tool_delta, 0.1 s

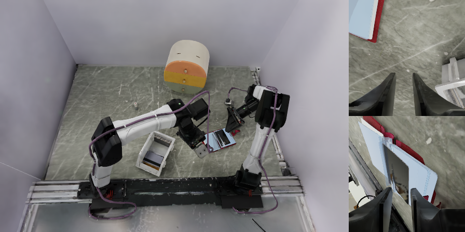R 313 904 468, -74 61 -29, 56 80 22, 23. L 106 790 358, 38 91 -15, -78 23 -59, 18. Camera 938, 4 86 51, 100 -4 0

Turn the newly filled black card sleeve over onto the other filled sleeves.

R501501501499500500501 L511456516510495520495
